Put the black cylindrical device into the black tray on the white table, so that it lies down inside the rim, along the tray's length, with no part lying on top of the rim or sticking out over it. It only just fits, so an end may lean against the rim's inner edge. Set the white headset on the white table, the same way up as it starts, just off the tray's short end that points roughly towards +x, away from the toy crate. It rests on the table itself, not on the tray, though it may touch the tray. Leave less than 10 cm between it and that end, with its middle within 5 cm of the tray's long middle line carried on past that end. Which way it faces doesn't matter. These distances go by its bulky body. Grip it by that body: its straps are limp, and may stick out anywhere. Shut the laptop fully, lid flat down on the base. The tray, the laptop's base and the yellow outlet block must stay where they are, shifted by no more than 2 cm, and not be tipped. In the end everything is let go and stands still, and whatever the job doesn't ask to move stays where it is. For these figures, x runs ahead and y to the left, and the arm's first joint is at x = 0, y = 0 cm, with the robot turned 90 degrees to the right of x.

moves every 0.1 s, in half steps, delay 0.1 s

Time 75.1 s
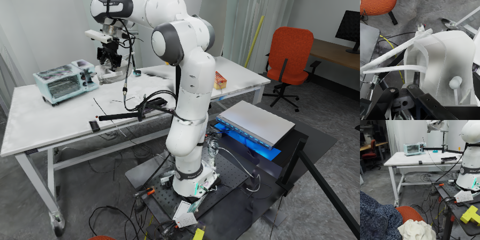C536 R409607498475595480417490554070e503546419

R469530596500508496490
R468534594500508496490
R467540591501508494490
R467546591501508494490
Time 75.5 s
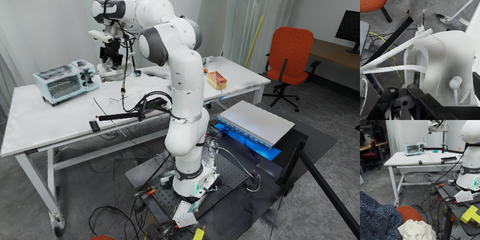C536 R406611512473594480420490558070e492549426

R466548588501508494490
R466556584500508496490
R466562579502508496490
R466564575503508495490
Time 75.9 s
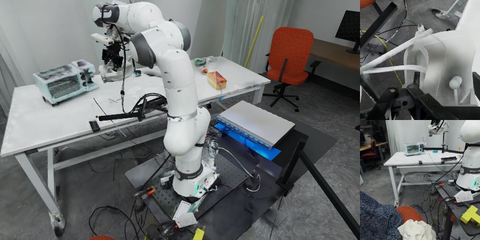C536 R403620525473594481423491563070e482554434

R464570571503508495490
R462574570505508496490
R461578568505508498490
R461582563505508498490
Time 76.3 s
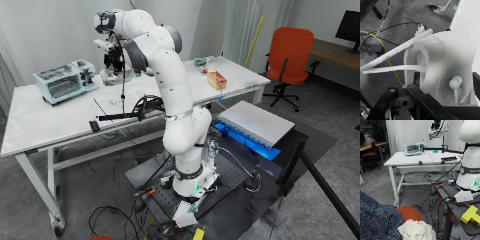C536 R400630534473594481425492566070e475560441

R462586557505508498490
R460584552505508498490
R459586549504508497490
R460586547504510497490
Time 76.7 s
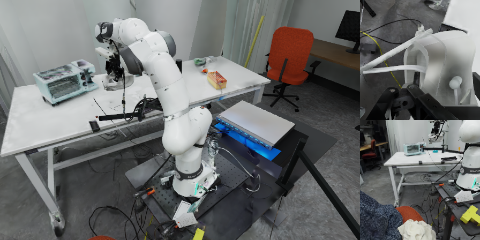C536 R397642541472594482428492569070e470566445

R460586547505510498490
R461588545505510498490
R462588543504510497490
R460586543504510497490
